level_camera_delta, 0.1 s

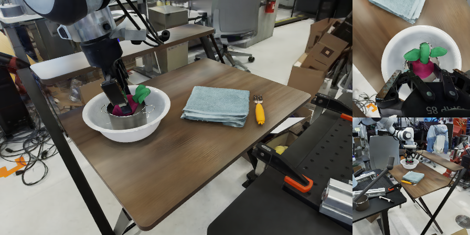R -128 290 469, 22 98 3, 13 0 -99, 54. Camera 368, -2 58 81, 100 3 0

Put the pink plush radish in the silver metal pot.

R500497500500500500460
